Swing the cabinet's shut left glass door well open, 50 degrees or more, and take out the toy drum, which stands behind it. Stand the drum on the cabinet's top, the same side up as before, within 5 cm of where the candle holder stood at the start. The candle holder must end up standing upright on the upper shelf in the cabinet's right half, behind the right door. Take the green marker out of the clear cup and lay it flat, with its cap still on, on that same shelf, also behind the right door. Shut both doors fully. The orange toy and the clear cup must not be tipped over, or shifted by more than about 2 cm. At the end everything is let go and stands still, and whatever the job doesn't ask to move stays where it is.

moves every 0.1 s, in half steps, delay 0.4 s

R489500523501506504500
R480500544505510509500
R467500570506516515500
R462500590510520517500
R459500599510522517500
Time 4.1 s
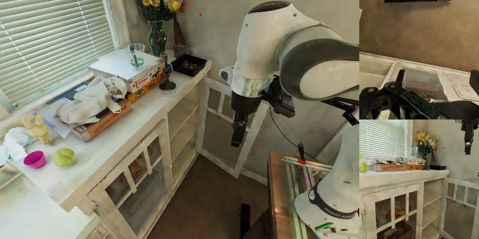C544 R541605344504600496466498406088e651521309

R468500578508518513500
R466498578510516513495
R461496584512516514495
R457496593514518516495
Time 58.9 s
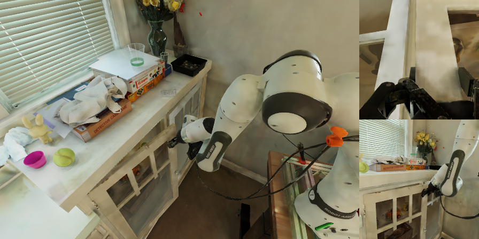C544 R488687407455578543431501428061e561556337

R543494451498516500490
R528494467500510502516
R517494478500506502516
R512494487500504502516
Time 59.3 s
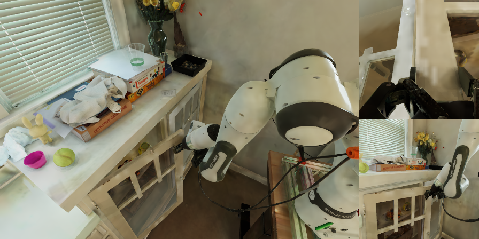C544 R497687398463581546423501436061e561552327

R511494493500504502509
R512494500
R514496502
R512496502
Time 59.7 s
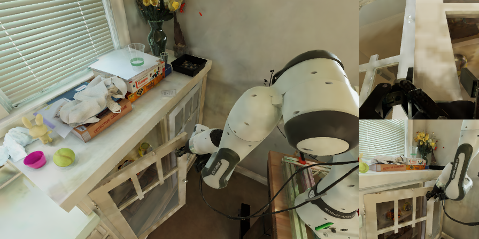C544 R500687393465581547421501439072e561551321

R508496501
R502496500
hold
hold
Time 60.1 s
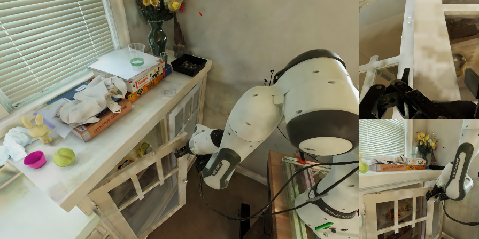C544 R501687392465581547420500440077e562550321

R505492493502496500500
R514486484502492500500
R524458471504484501500
R530432460504476501500
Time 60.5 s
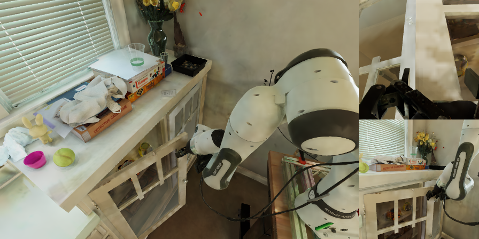C544 R501686392465581547419500441077e562549321

R525396461502468500494
R521368466502464500494
R514348474502462500500
R510340473502462500500
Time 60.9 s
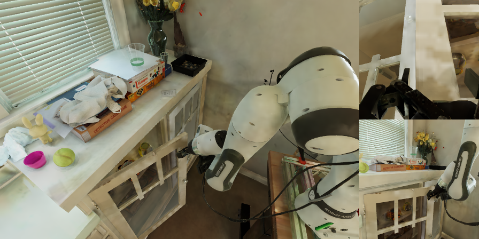C544 R503684390463580547421500439077e564547320

R497352477500462498492
R482364482498462498492
R459404503496468497473
R442438527498474498479
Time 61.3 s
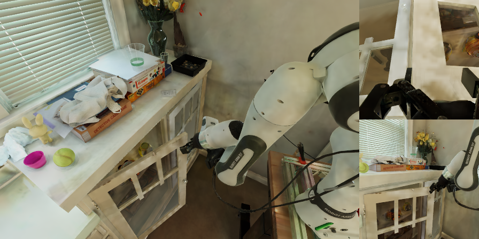C544 R504667387455578544430500428071e577535321

R444468541501482496483
R436490560503490496470
R423502565501492494478
R421510560501494494479
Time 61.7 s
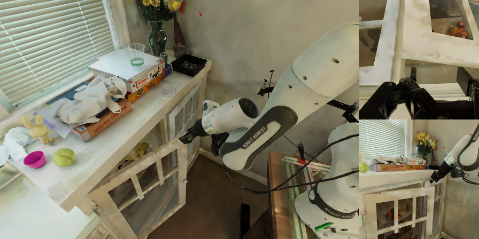C544 R501648384448577536442499418054e595524324

R419532566501496494472
R419552566499496492482
R430556553499496494483
R446578543497498492489
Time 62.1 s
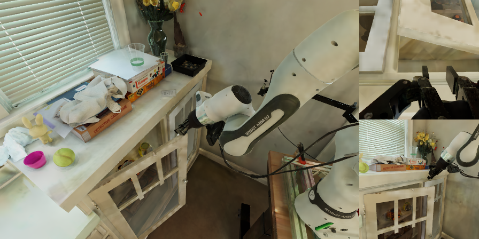C544 R494644390446578532448499415026e597524329

R459596533495500491500
R469598522495500489500
R474594517495500491500
R478588517495500491500
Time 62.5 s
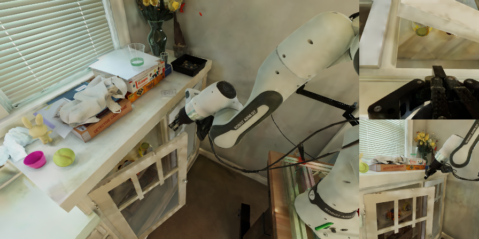C544 R486647396447579531450500413002e591528336

R489564507497498496500
R499544496
R511526479500496500500
R519516462500494500500
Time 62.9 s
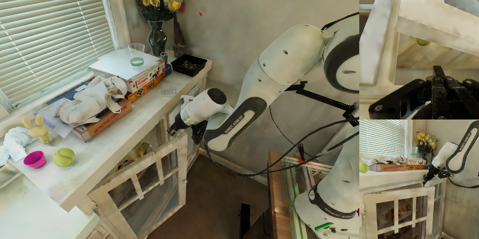C544 R484657398450581529450500413000e585533339

R528514439500492500500
R536508424500490498500
R536506424498490498500
R538506414498488498500
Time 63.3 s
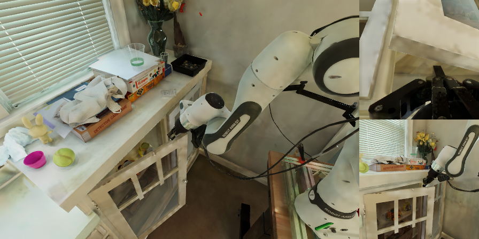C544 R484664396451583528451500413000e582536340

R536504410498488498500
R536502410500486498500
R531502405502484498500
R527502405502482498500
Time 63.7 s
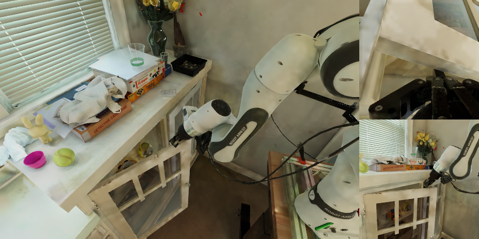C544 R487664386449582525455500411000e582534337

R523500404502480498500
R518500406503478496500
R512500409504478497500
R508498408504478499500
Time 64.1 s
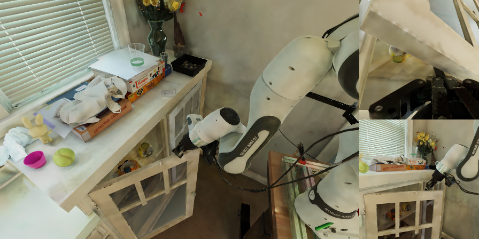C544 R491665372448583521460499408000e584531331

R500498409504478499500
R496498409504476501500
R490498410504476501500
R483498411504476501500
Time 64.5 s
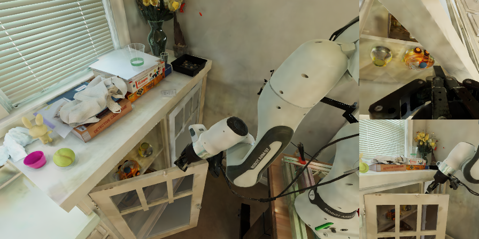C544 R492665356447583516469498405000e586529326

R477498410504476501500
R472498408504476501500
R465498411504478501500
R460498420502480500500
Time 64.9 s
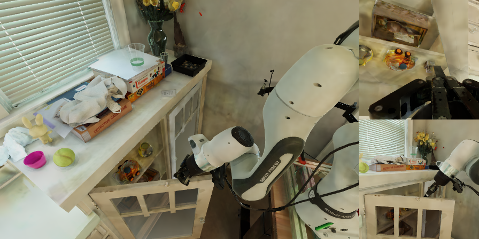C544 R492665342445583510479499402000e586528322

R456500434502482498500
R456504448504484499500
R461508463504488499500
R465512473504490497500
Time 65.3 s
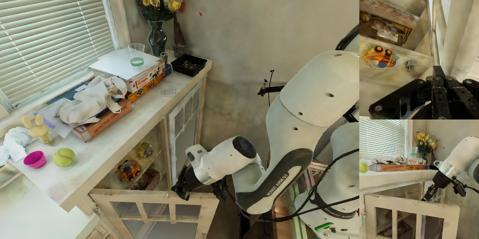C544 R490665329444583506488499401000e586528318

R468516480504492497500
R470516484504492497500
R470516486504492497500
R470516486504492497500
